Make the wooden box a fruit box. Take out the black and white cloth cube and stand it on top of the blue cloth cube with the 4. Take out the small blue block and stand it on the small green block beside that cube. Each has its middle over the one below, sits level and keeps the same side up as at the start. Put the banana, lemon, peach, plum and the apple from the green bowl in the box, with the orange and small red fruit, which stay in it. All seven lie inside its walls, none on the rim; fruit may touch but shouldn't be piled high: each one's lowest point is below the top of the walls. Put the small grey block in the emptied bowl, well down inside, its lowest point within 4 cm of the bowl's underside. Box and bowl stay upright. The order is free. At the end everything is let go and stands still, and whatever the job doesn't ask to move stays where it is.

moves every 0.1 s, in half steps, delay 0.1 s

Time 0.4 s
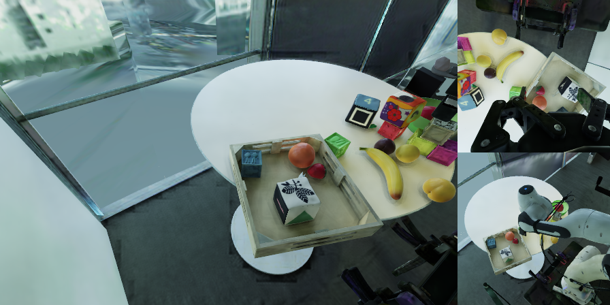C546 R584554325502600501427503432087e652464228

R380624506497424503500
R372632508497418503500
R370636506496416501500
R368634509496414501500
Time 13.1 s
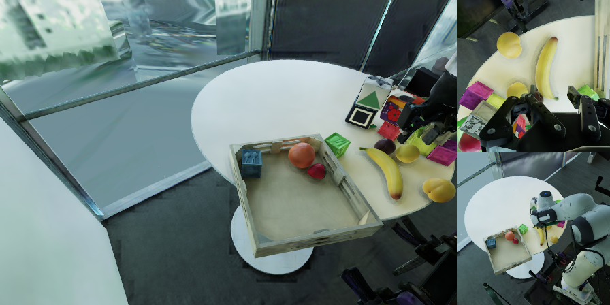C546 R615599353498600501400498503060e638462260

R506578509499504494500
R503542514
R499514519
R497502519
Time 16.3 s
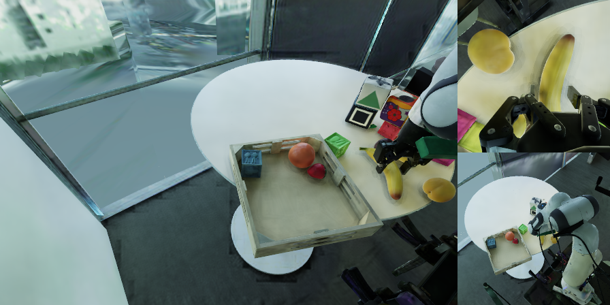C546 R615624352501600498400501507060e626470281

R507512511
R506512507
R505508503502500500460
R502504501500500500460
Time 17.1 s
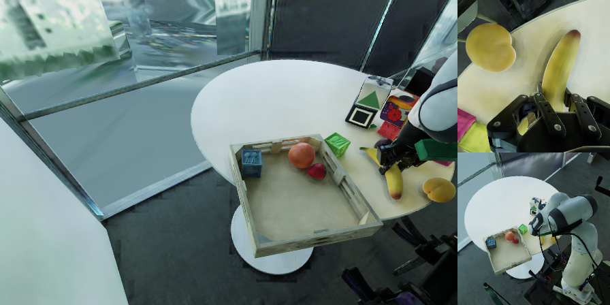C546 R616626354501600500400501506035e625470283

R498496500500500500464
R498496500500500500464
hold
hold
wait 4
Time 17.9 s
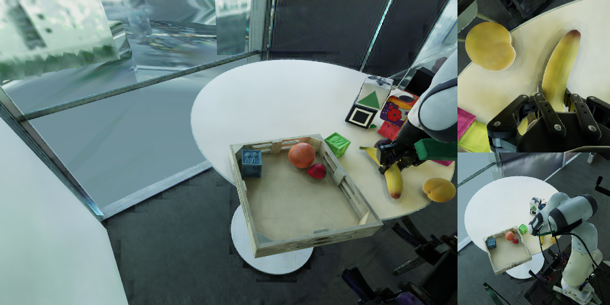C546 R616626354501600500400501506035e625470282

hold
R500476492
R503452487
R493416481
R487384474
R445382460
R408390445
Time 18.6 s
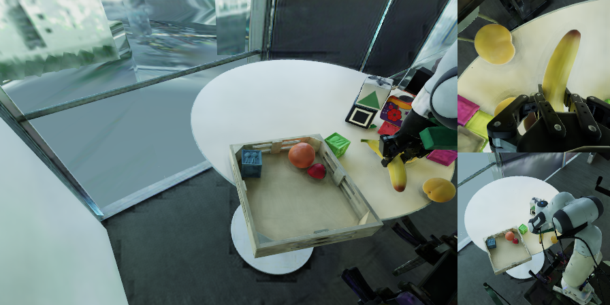C546 R614616355501600500400501505035e628467276

R374416433500500500490
R356440429
R352456430
R355464434
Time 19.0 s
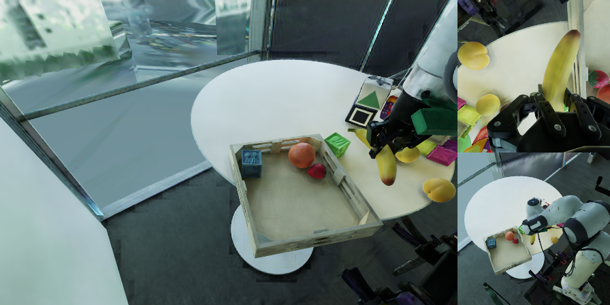C546 R593603347498600501400498504035e632463263

R357462441
R357460448499502496490
R359476457
R361496465
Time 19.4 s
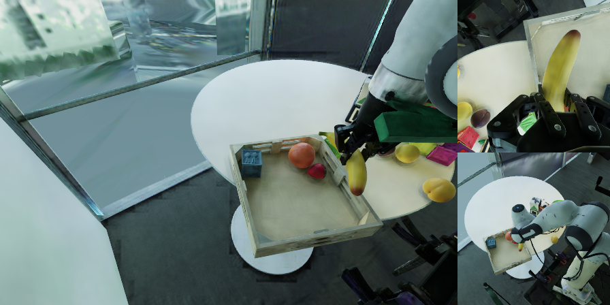C546 R570597337498600501400498503035e629463260

R389550479497502495490
R414602493495504495490
R450632505495504495490
R470642514497506497490
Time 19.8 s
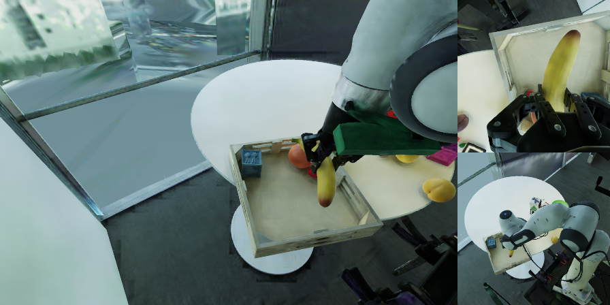C546 R553600332499600501400499501035e622465263

R485624514497506497490
R490600511
R492572508
R493554506
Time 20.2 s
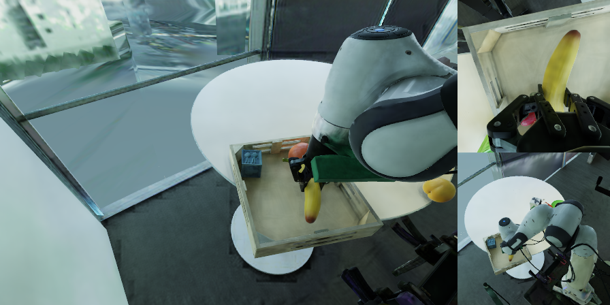C546 R552617333501600500400501502035e612470273

R497538503
R500532500
R500524500
R500518500
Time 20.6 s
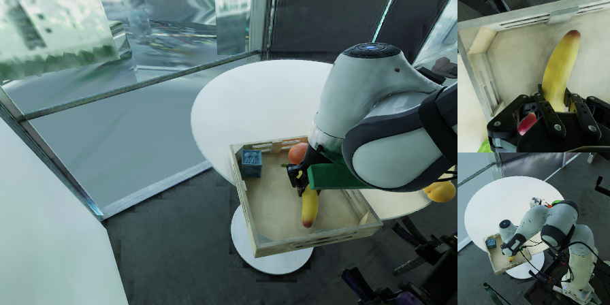C546 R552622333501600500400501502035e609472276

R498514500
R498512500
R498512500
R498512500
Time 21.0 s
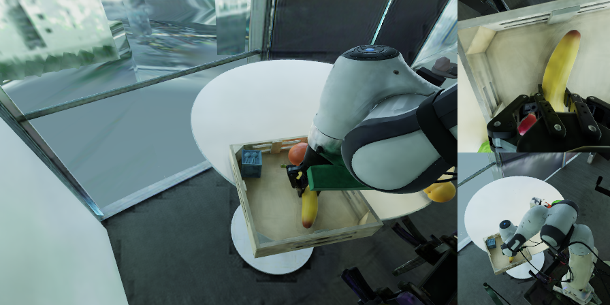C546 R552622333501600500400501502035e609473276

R500512498500504502514
R500508498500502500514
R500504498500500500514
R500500498500500500509
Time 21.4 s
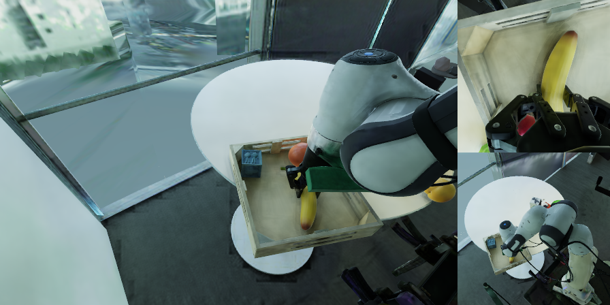C546 R552624333501600500400501503044e608473277

hold
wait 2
R503468495
R508436492500496500500
R491410504500472500500
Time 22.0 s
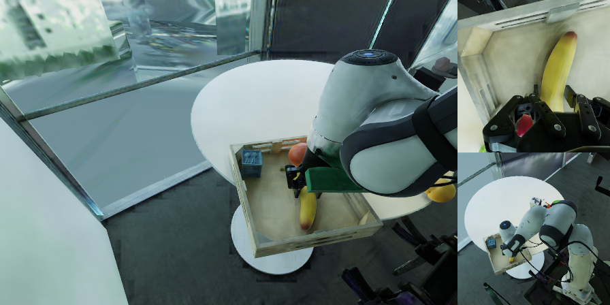C546 R552624333500600500400500503049e608473277

R477392514498448499500
R458406529498424499500
R445426543499412496500
R439456551499404496531
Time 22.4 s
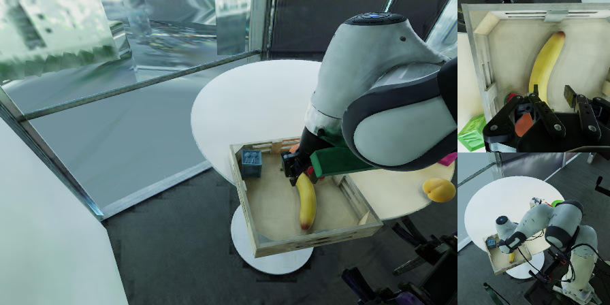C546 R546611335498600501402498480049e612470273

R436480558499400494531
R436498564498398492529
R433508569500398492519
R433512571500398492510
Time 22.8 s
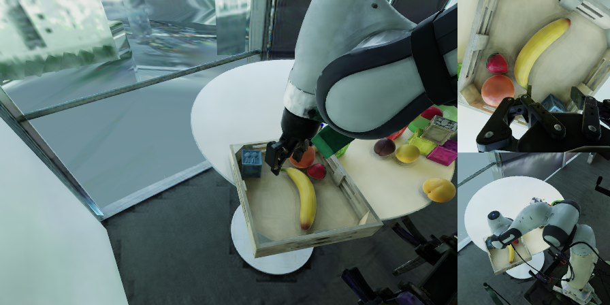C546 R535605341497600501422498437074e610472276

R433512569500398492500
R434510566500400492500
R438508565500404494500
R451506558499420494500
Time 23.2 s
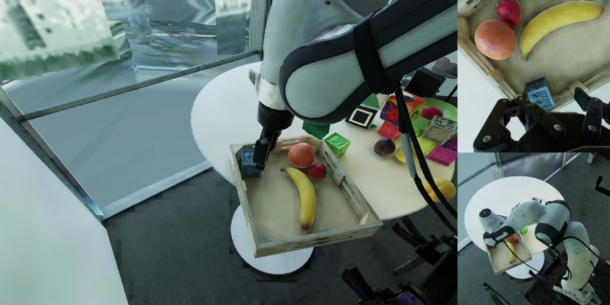C546 R524606348497600501461500408079e604478283

R463506551499434494500
R481504540500456494500
R495502530500474494500
R503502522500484494500
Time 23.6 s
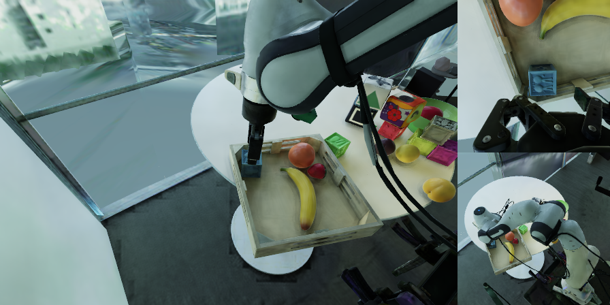C546 R517607353497600500488500401079e601483288

R508500516500488494500
R512498514500490494500
R512498514500492494500
R511498512500494494500
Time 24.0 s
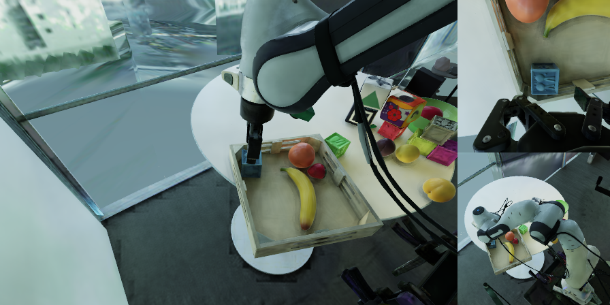C546 R517607354498600500492500400079e600485290

R506500509
R501500504
hold
hold
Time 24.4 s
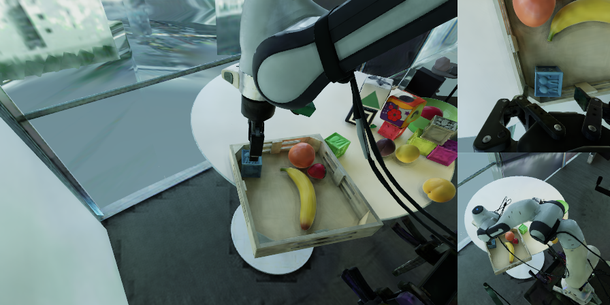C546 R518607356500600500495500400079e601485290

hold
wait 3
R499522502
R495542503
R493556504
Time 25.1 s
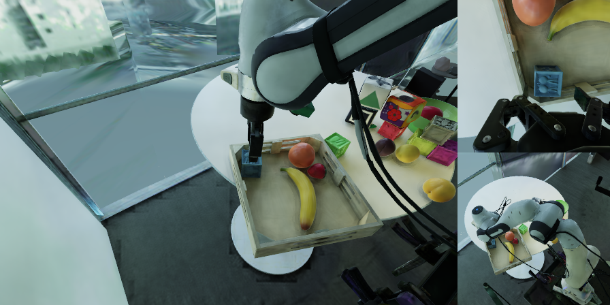C546 R518608356501600500495500400079e600486291

R491562506
R489554507
R491544506503502505500
R493532506503504505500
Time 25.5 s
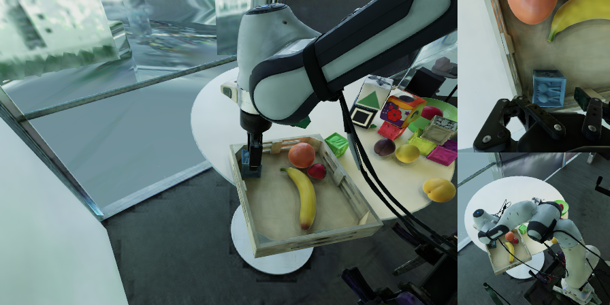C546 R518616355502600498496498400079e598489293

R499522504505504505500
R499514504505504503500
R501508504505504503500
R501504506505504503500
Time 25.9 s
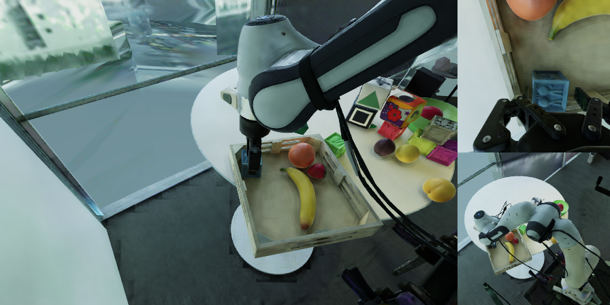C546 R518619355501600498496498400079e597491295

R500504506505504503500
R500504506505504503500
R500504506505504503500
R501504504505504503460
R502502500504502501460
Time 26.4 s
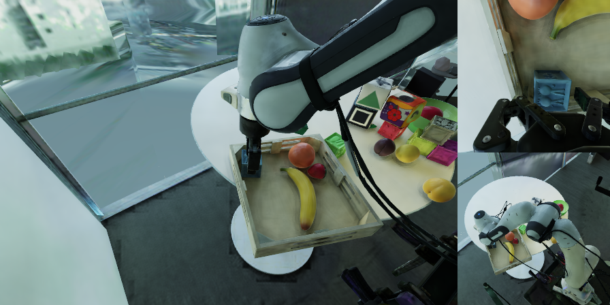C546 R517619356500600499495499400078e597491295

R503500497502502500460
R503498495502500500460
R501496498500500500460
R503496497500500500460
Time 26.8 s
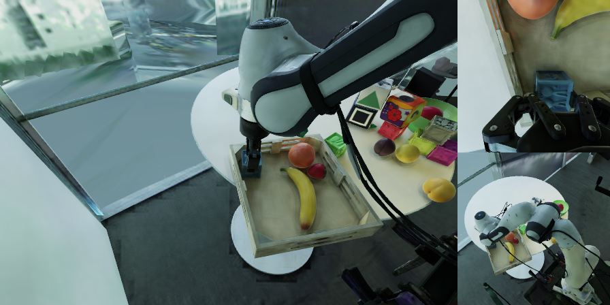C546 R517620356500600500494500400050e597491294

R503496497500500500460
R503496497500500500460
R503496497
R503496497
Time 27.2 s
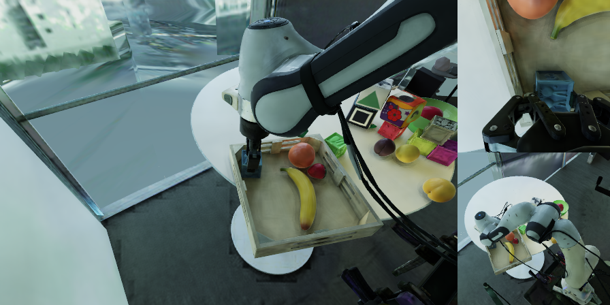C546 R517620356500600500494500400050e597491294

R502496500
R500496500
hold
hold
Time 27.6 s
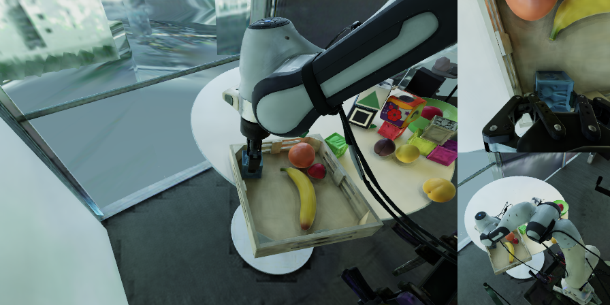C546 R518620355500600500494500400050e597490294

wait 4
R505478497
R513454495
R535416499500492498490
R558384502498486499490
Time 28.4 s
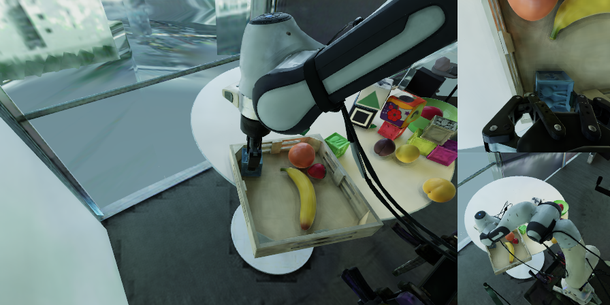C546 R518617356499600501494501400050e599488293

R596376511498472499490
R624380516496462499490
R648408520494454500490
R658434522492448500490
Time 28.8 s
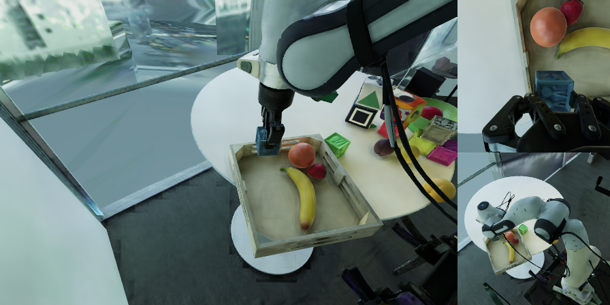C546 R530600361501600504506504400050e607479287

R661460523490446502490
R659476524490444502490
R655490527493442504490
R651498532495440503490
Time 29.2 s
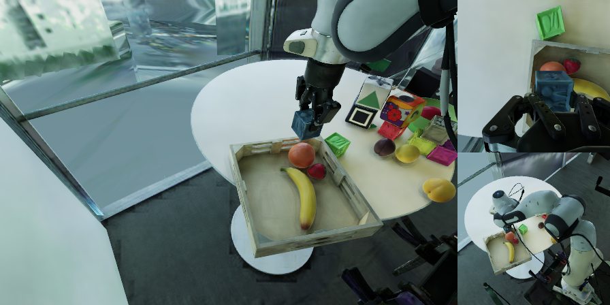C546 R556593368502600502531501405050e619472283

R635514534495444505490
R619528536498448507490
R582546522498462507490
R550556510498472507490
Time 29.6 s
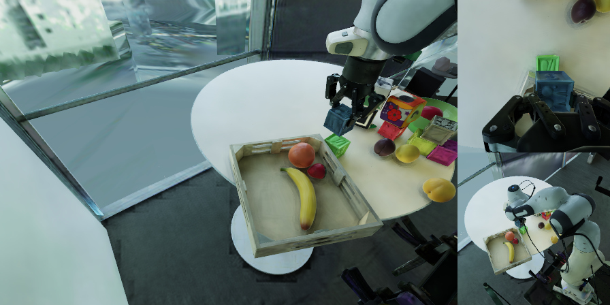C546 R579595373503600500554499416050e625470282

R515544502498482509490
R492530502498488509490
R485516506500492508490
R484508510500494506490
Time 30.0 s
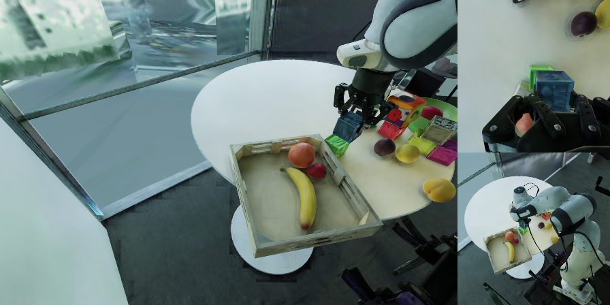C546 R585600373503600500560498420050e626470283

R484506510500496506490
R484506510500496506490
R486506510500496506490
R487506507
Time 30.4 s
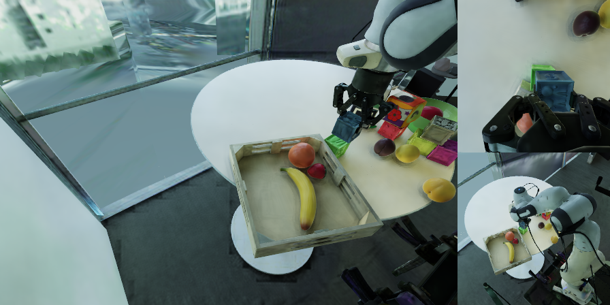C546 R584600373501600500561499421050e626471284

R491504506
R495502505
R498500507
R499498504
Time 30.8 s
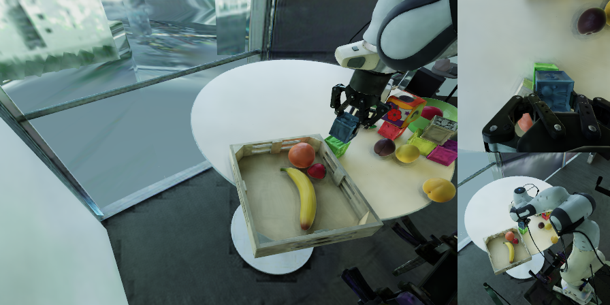C546 R583601374500600500562500422050e626471285

hold
hold
hold
hold
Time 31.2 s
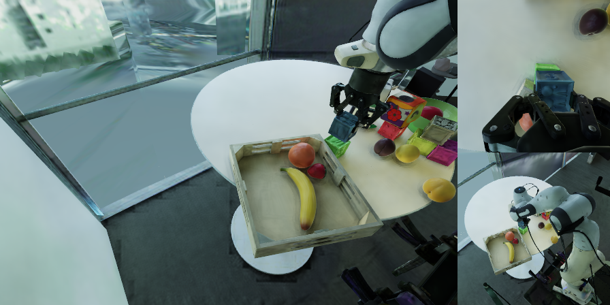C546 R583601374499600500562501422050e626471285

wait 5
R500510500
R497520505
R497526505
R496530507
R498526507
R497522505
